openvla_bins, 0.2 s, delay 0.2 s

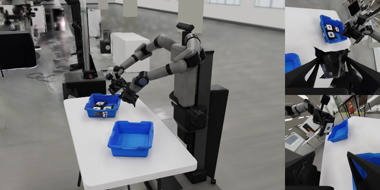R -155 -31 2011, 35 49 -80, -78 62 3, 89. L -104 2 1824, -41 29 86, 32 -84 44, 73. Camera 854, 0 -94 -34

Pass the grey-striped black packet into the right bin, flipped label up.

142 122 117 112 135 107 255 123 108 142 153 123 142 190
